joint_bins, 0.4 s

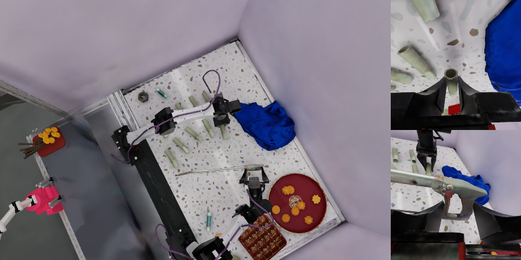R joints 4 104 58 34 -55 -29, 463 -143 176, 50 86 -12, 84 -44 32, 69. L joints -17 142 132 -74 0 -87, 473 124 57, 10 -3 -99, 94 -33 10, 25. Camera 219 -13 1434, 9 13 -99, 84 -54 0

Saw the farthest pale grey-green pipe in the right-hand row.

128 128 128 128 128 128 86 105 112 103 136 125 113 0
